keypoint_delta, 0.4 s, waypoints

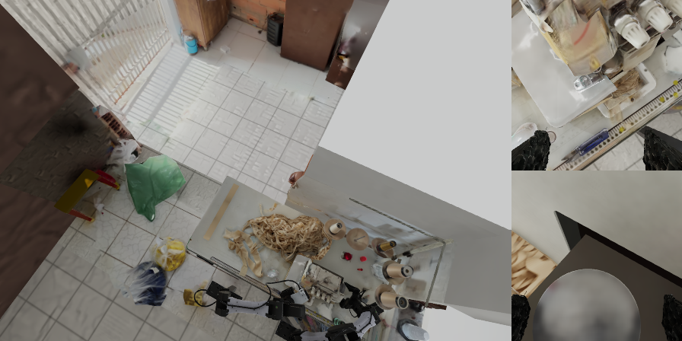R 507 1715 -94, -39 63 67, -40 54 -74, 85. L 205 1524 -109, 47 84 26, 47 1 -88, 59. Camera 1762, 0 94 35, 100 0 0

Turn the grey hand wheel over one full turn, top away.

R502499496507467514518501525 L500500500502501496498500504
